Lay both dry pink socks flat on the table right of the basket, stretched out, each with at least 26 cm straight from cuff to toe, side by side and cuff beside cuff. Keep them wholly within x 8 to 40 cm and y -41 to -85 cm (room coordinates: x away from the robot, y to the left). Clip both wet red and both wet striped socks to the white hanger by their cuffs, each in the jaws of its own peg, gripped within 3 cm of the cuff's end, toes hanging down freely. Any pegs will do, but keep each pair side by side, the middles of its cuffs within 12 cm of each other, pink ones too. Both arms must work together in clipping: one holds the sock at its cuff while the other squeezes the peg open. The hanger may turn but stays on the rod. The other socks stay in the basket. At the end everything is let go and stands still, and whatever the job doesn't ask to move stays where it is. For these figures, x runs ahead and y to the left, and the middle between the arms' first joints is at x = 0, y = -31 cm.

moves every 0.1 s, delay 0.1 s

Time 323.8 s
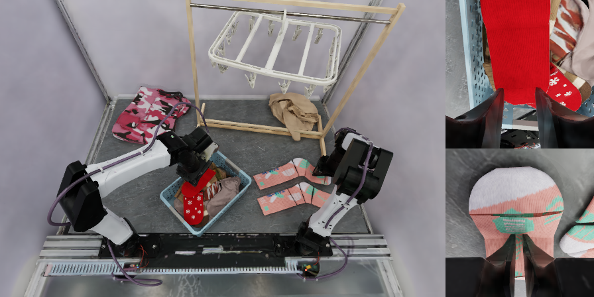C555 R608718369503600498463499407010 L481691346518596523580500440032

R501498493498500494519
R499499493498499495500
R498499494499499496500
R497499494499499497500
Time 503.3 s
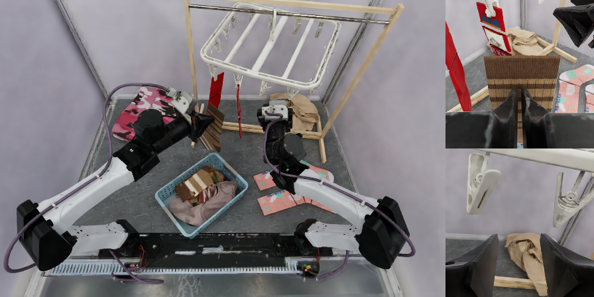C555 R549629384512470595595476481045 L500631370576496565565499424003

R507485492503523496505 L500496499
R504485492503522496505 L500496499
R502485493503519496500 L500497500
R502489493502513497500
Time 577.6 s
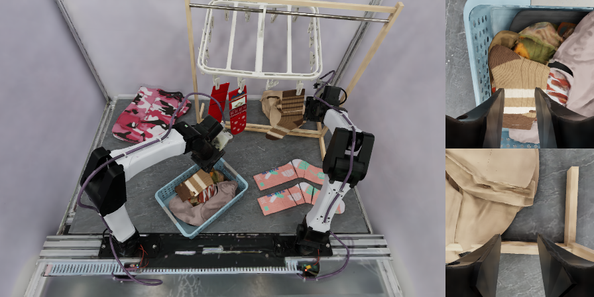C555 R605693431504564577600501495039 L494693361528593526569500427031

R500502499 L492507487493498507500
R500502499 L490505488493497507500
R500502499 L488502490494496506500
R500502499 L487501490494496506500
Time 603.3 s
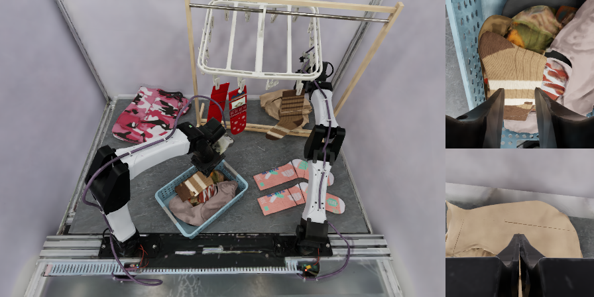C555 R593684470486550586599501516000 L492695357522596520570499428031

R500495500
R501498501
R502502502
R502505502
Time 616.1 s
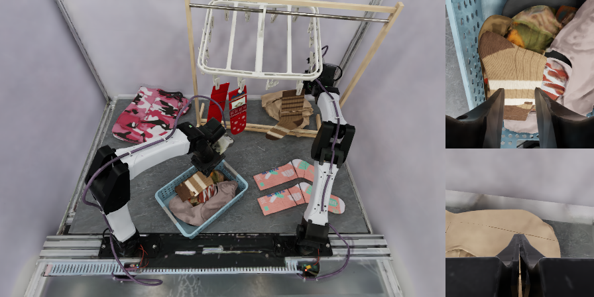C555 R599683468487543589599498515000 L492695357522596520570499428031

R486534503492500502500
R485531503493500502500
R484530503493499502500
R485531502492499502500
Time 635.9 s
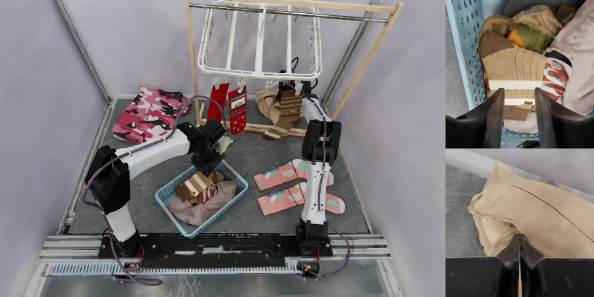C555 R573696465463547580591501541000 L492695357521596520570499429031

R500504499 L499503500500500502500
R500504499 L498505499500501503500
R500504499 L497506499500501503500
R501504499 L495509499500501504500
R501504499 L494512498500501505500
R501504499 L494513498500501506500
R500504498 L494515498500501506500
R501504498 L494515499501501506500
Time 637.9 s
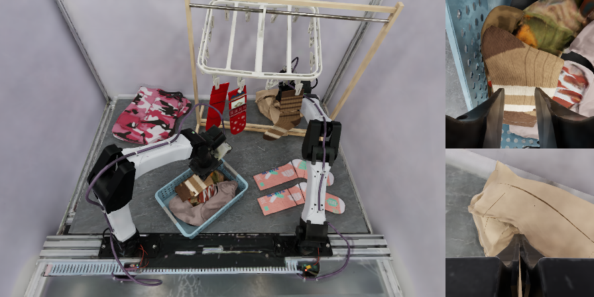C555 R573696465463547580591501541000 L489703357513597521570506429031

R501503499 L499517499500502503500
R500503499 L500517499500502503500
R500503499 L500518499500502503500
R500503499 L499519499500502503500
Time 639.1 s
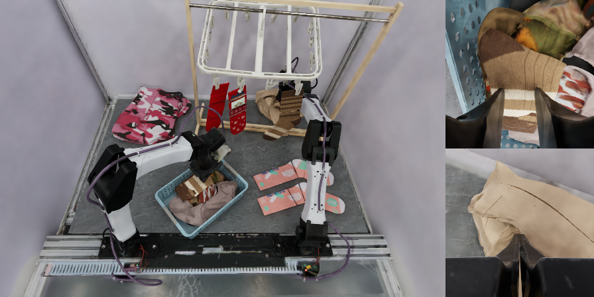C555 R573696465463547580591501541000 L488705357513597521570506429031

R501503499 L499503498500500500490
R501503499 L499504498500500501490
R500503499 L499504498500500501490
R500503499 L499504498500500501490
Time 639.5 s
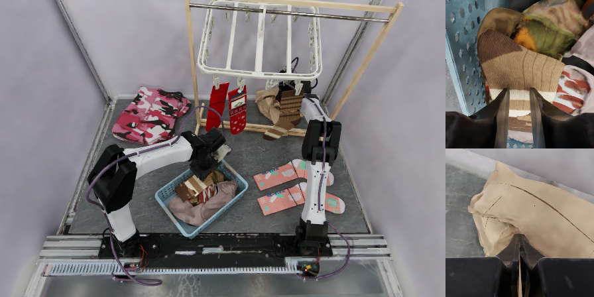C555 R573696465463547580591501541000 L489705356514597521570506429017

R500503499 L498504499500500501492
R501503499 L497504499500500501493
R501503499 L497503500500500501495
R501503499 L497503500500500501495
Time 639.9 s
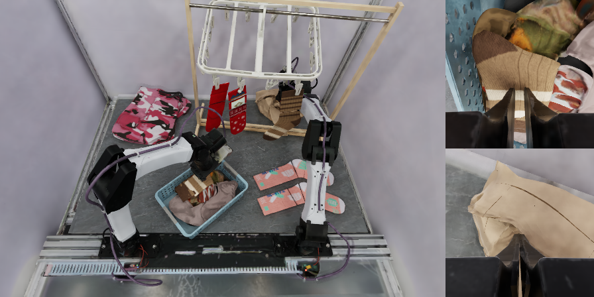C555 R573696465463547580591501541000 L489705356514597522569506428006

R500503499 L497503499499500501495
R500503499 L497502499
R500503499 L497502499
R501503499 L498502499499500501505
R501503499 L498502499
R501503499 L498502499
R501503499 L498502499
R501503499 L498502499
R501503499 L498502499
R500503499 L498502499
R500503499 L498502499
R500494498 L498491499
R501485497 L498481499500500500500
R501479497 L497466498502500496500
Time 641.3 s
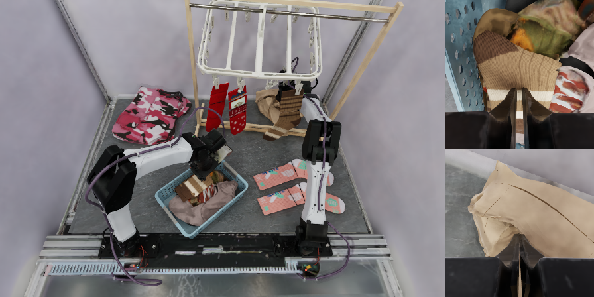C555 R573696464463548580591502541000 L489705356514597522569506428005

R501474497 L498452497504500493500
R501468499 L499439497506501489500
R501467501503500500500 L505445500507501488500
R500461503505500500500 L508443500507502487500
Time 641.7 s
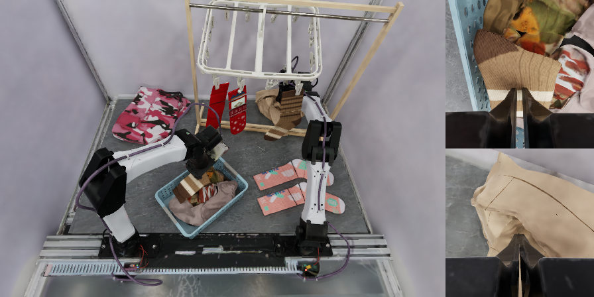C555 R573696462463554576591505541000 L486695355517596524571505429005

R500455505507500500500 L508444499507502487500
R500449505508500500500 L508440497507503486500
R500450506509500500500 L508446498507503487500
R500452508511500500500 L507443496507502488500
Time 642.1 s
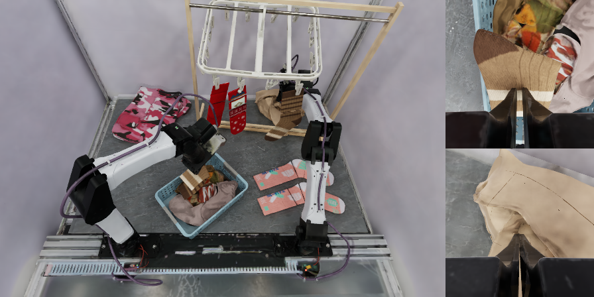C555 R573695461463556574591506541000 L485684354524593528571503430005

R500456509511500500500 L505443493507502489500
R500457510512500500500 L504439491506502490500
R500456511512500500500 L504448492506502490500
R510455503513504500500 L504445489506502491500
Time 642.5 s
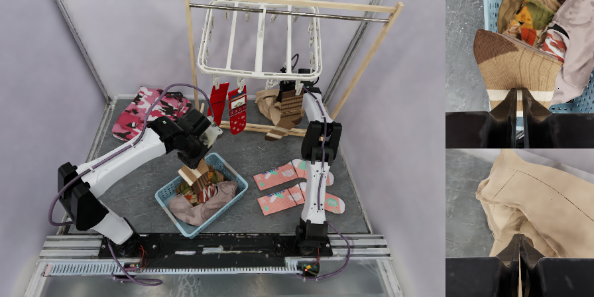C555 R573694460463557573591507540000 L485672353529590532571502430005

R520457494512508499500 L502446486505501491500
R529464484510512499500 L502440484505501491500
R526459488511510499500 L503449486505501491500
R531451490514512499500 L497449489505498492500
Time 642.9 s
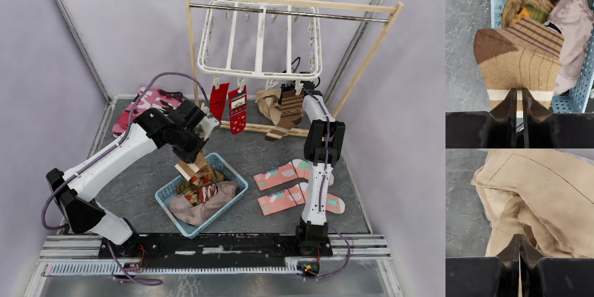C555 R577696455469559574594507534000 L484661351532588535571502430005

R533451489515513499500 L490450494504495493500
R532459482512514499500 L487448499505492493500
R535460479512515499514 L481459512505488493500
R536459479513515499506 L475477523502484496500
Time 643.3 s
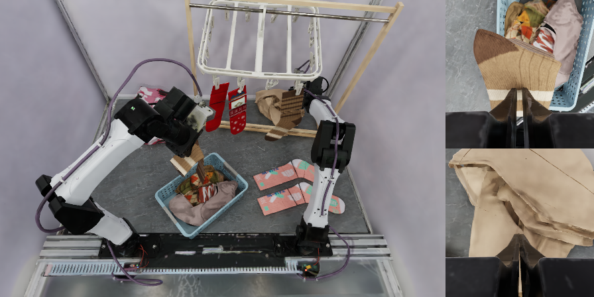C555 R586693448478558579597505523000 L480648351535584540574501433005

R535461478513514499500 L474490529500483498500
R531460474514512499504 L477491533501483497500
R527460470515509499507 L480490534503483496500
R523461466515507499506 L479487535504483496500
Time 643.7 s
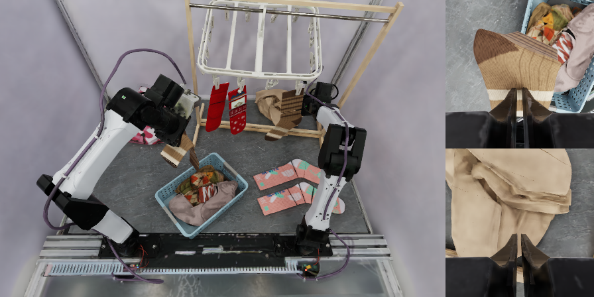C555 R595692438488557582599504512011 L471650361525587543585501448005

R518459464517504499513 L479486536505483496500
R514458463518502500513 L480486537506483496500
R510460461519500500510 L480489537506483497500
R504463473517499500500 L487487529506487497500
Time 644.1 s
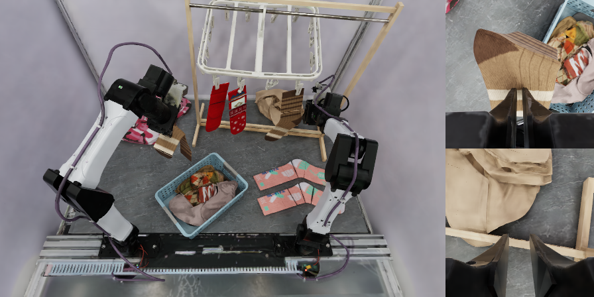C555 R600689424493552585600504507023 L462652370516588545593501464005

R503464474517497500515 L489491530508488497500
R502466472517497500515 L489496530509488498500
R502471461516496500511 L485501534510487499500
R503471469514497499500 L488502530509489499500
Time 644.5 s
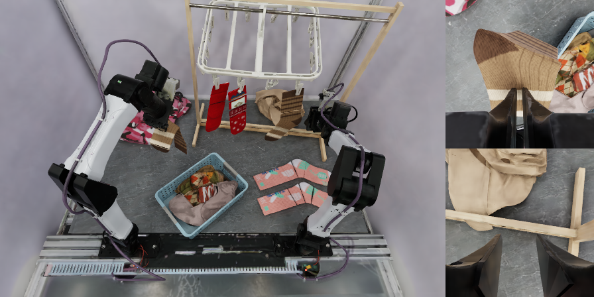C555 R602686413492546589600505506037 L457654377510587548597503475005

R501463471517495499511 L491508529509490501500
R499460472519494499511 L494513528510492502500
R498464462519492500508 L492518528510492503500
R498467470516494500500 L494509525511493501500
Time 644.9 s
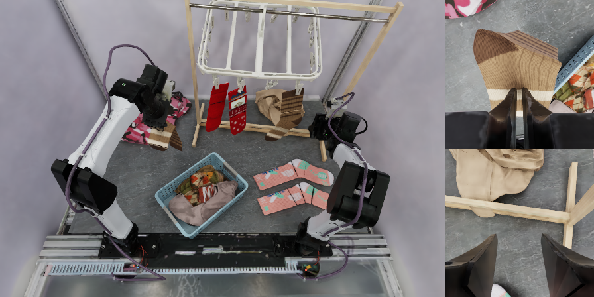C555 R603681403491537592600506508047 L453663382502588548598508482005

R494457477519491500500 L493505528513492501500
R489452480520488501500 L492506530515492502500
R488453478520487502500 L491511530514491503500
R488448476521486503500 L489515530514491504500
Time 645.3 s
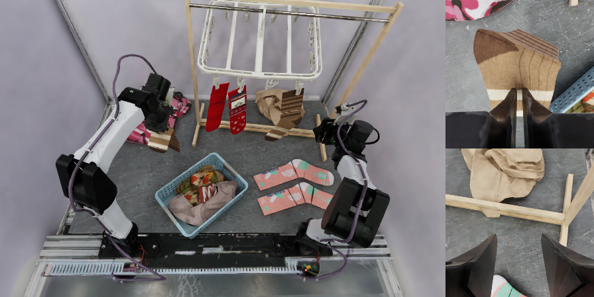C555 R604671396485524596599506514047 L450672386494587550598514487005

R485445476522485503500 L488513534516490504500
R483449478521485503500 L490512534516491504500
R481450477520484503500 L494502529514493502500
R480448477521484503500 L499492525513495500500
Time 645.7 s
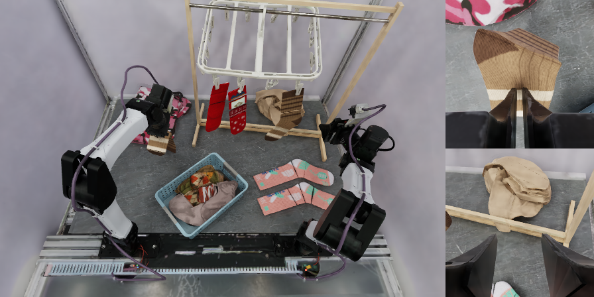C555 R603658391476507597597507524047 L446681391486583554598520494005

R481452479519485503500 L502486521511496499500
R478450482519484503500 L502486516510497498500
R474448486519483503500 L503488513508497498500
R476454489517485503500 L503488512507498498500
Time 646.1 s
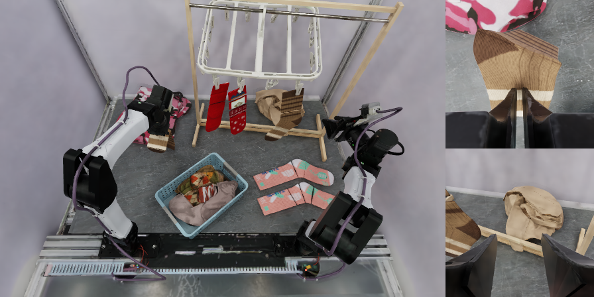C555 R599645388464490593593507537047 L446680393485581557598520497005

R476456494516486503500 L503489510506498498500
R477458498514487503500 L502490507505499499500
R477458500514488503500 L502491505504499499500
R479463498512491501500 L502492504
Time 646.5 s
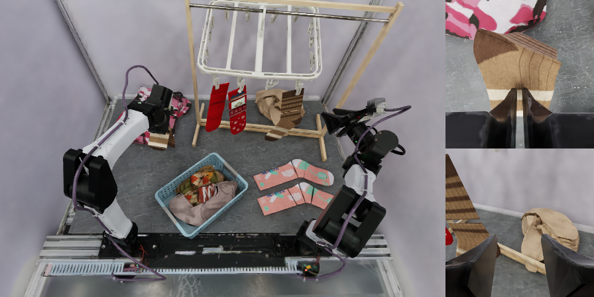C555 R595637389455479587588508547047 L446679395485579560598520499005

R481467497511492500500 L502493502
R483470497510494500500 L502494502
R484471499509494500500 L502496500
R485475499508494500500 L501498499
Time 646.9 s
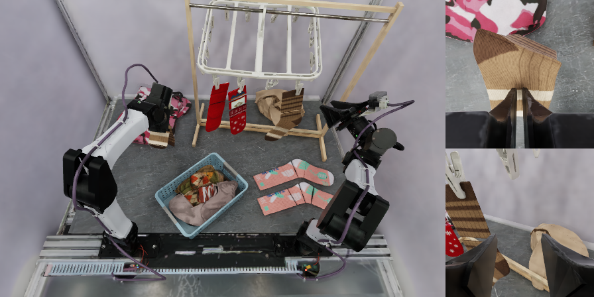C555 R592631389450473582584506553047 L446678396485578561598519500005

R487478499508495500500 L501499499
R489479498508496500500
R488480498507496501500
R488479498507496501500
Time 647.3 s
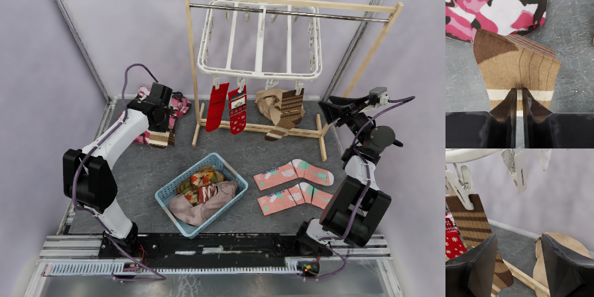C555 R590629390447470579582506557047 L446678396485578561598519500005

R489480498507497500500
R492483497506498500500
R494486497505499500500
R495487497505500500500
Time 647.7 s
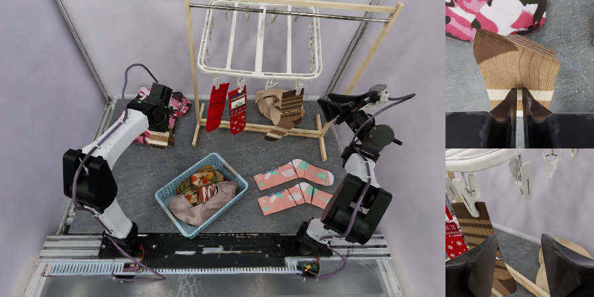C555 R588627391445468578581505559047 L446678396485578561598519500005

R495488497505500500500
R495488497505500500500
R496489498504500500500
R498491498503501500500
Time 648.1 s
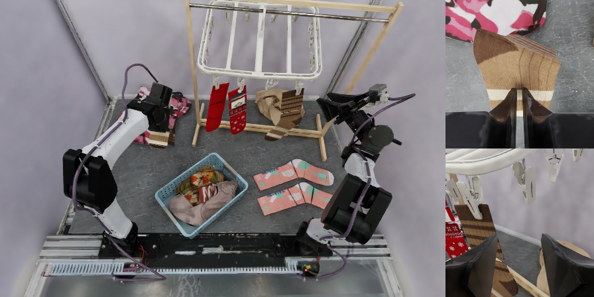C555 R587625390444467576580504560047 L446678396485578561598519500005

R499494499
R500497499
R500498498
R500498498
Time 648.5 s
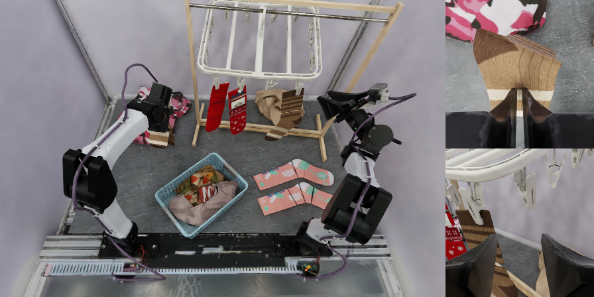C555 R587624390445466576580503559047 L446678396485578561598519500005

hold
hold
R501502501
R501503501
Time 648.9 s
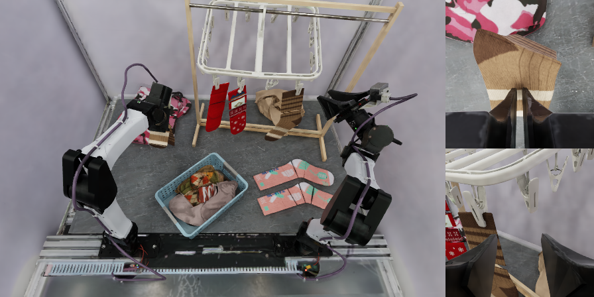C555 R587623390445465576581502559047 L446678396485577561598519500005

R501503501
R501503501
R501503501
R501502501
R501502501
hold
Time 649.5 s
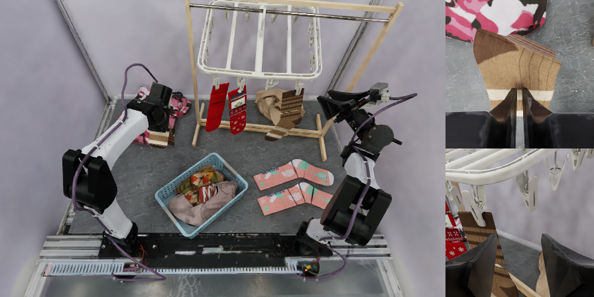C555 R587623390445465576581503559047 L446678396485578561598519500005

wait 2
L500508494
L500515489
L497522476
L494526465498499500500
L495521472
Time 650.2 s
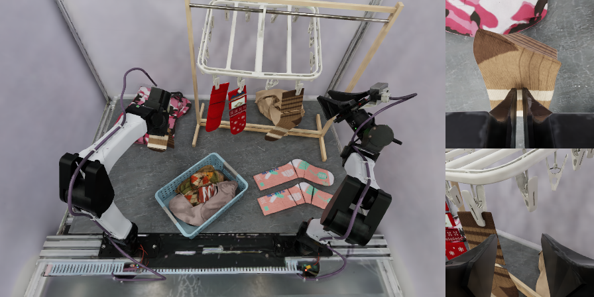C555 R587623390445465576581503559047 L445682389485579560598519499005

L494516471500497500500
L493515470500496500500
L491520463498495501500
L489520459496494501500
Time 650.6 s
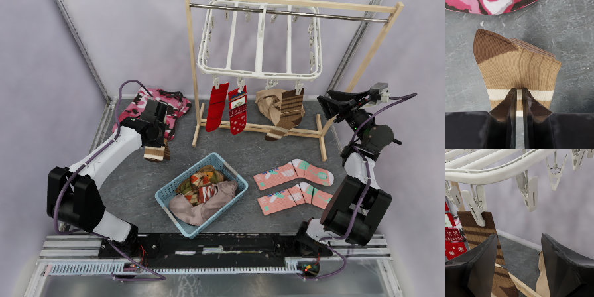C555 R587623390445465576581503559047 L442684380484578560598519501005

L488520457495493501500
L488522458493493501500
L487526454490491502500
L487527452488490502500
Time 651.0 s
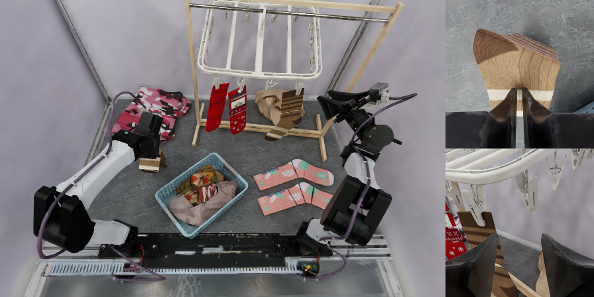C555 R587623390445465576581503559047 L439685369481579559598519506005

L489527458488491502500
L488530455486490501500
L488532454485489500500
L489530459486490500500
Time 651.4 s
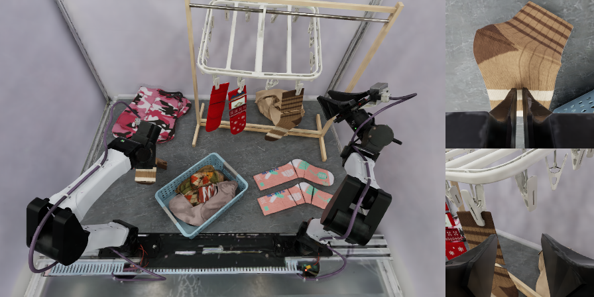C555 R587624390445465576581503559047 L436690359477583551597519512005

L489533456484489499500
L490535455484488497500
L491533459485489497500
L491536459483488492500
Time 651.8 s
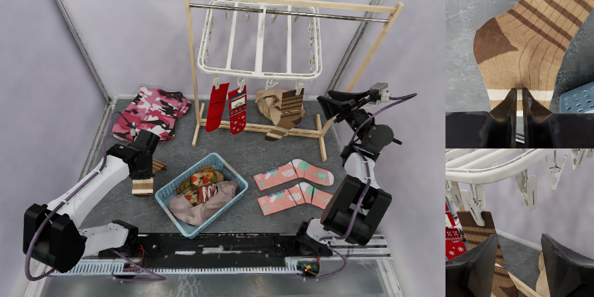C555 R587624390445465576581503559047 L433696349474588541596519519005

L493536461482487488500
L493540459479486484500
L496542457478487481500
L501532466482492485526
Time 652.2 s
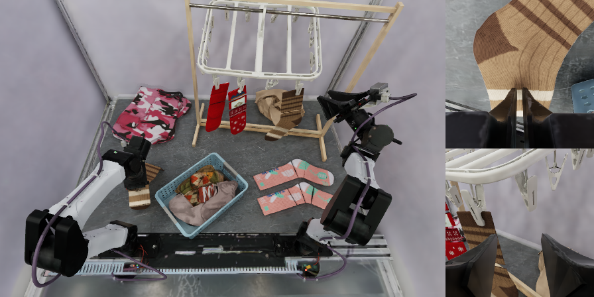C555 R587624390445465576581503559047 L429703341479594526594512532005

L506523475487497489526
L508515483490502494521
L507514485491503496500
L505513485491502497500
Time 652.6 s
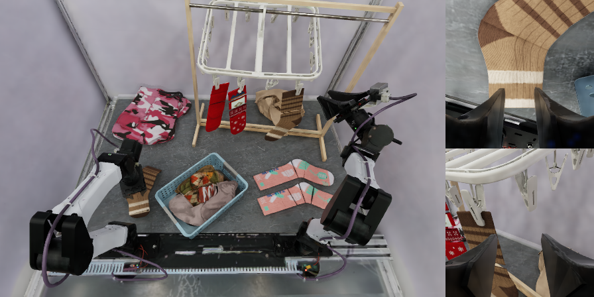C555 R587624390445465576581503559047 L429706339485597521593507536030

L504513485491502498500
L503512487493502498500
L499494496496509497500
L497476506500515495500
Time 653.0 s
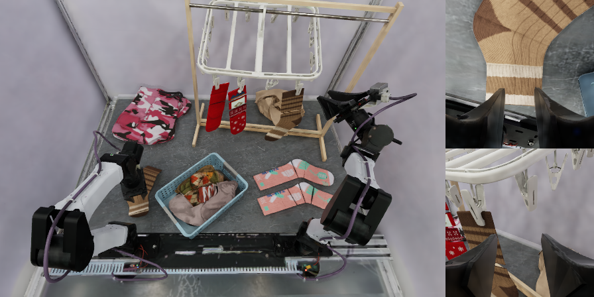C555 R587624390445466576581503559047 L430709335487598515594507533030

L497467521503521494500
L498464534506524493500
L503479542505524495500
L507494544503523497500
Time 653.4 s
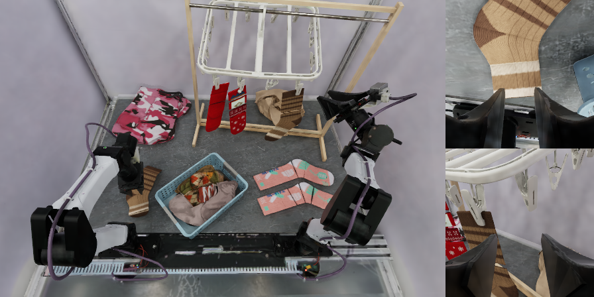C555 R587624390445466576581503559047 L429701342497598518599501514030

L507501541503519498500
L508502548506518499500
L510500554509518499500
L509498553509515499500
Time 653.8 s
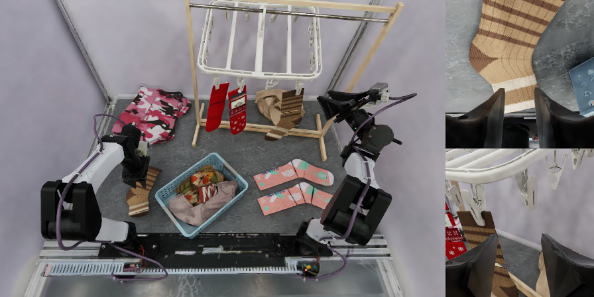C555 R587624390445466576581503559047 L431704350501599514600500497030

L510500555509515499500
L509500553509515499500
L509500551509514499500
L507497540508511499500
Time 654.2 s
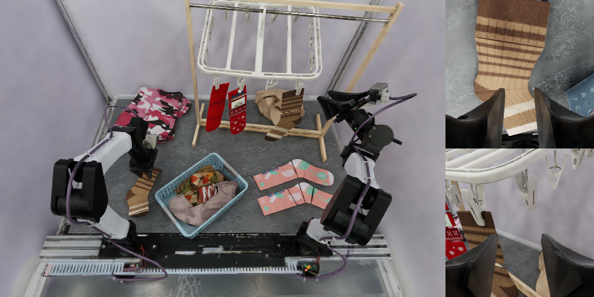C555 R587624390445466576581503559047 L434708362504599515598499482030

L506496536508509499500
L506494533507508499500
L506495533507508499500
L506496531507507499500
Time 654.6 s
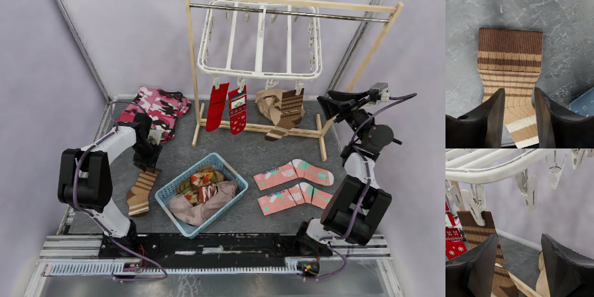C555 R587624390445466576581503559047 L436709368506599516597499474030

L505495527507506499500
L505494525507505499500
L505493526507504499500
L506494526506504499500
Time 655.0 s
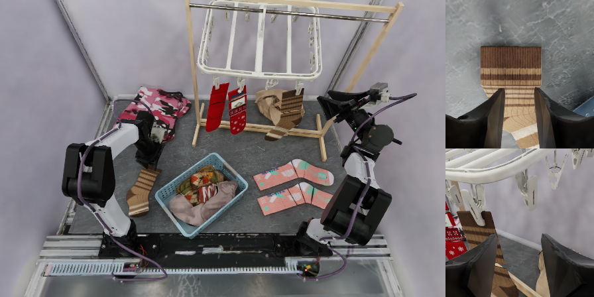C555 R587624390445466576581503559047 L436710371507598516595499470030

L505494525506504499500
L505494522506503499500
L504493518506502499500
L503492516506501499500
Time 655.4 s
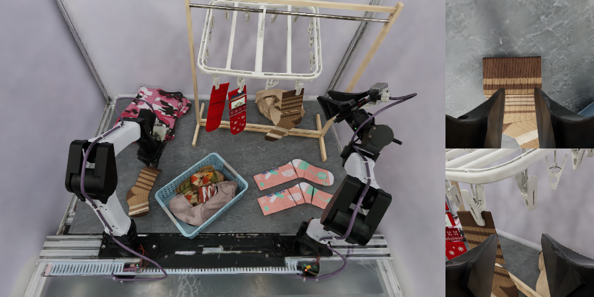C555 R587624390445466576581503559047 L437711373507598516594499467030

L503491516506501499500
L503491516506501499500
L503492515505500499500
L502496510503500499500
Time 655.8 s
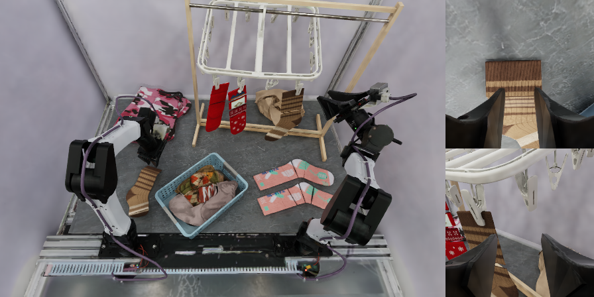C555 R587624390445466576581503559047 L438709377508598520594499466030

L501499504
hold
L500501498
hold
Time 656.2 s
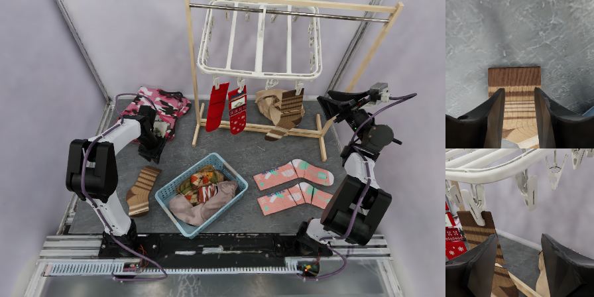C555 R587624390445466576581503559047 L438708378509597521594499466030

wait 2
R496497508501498500500
R493493516501497500500
R490490523501496501500
R487485525502495501500
R487484525502496501500
R489485525501497502500
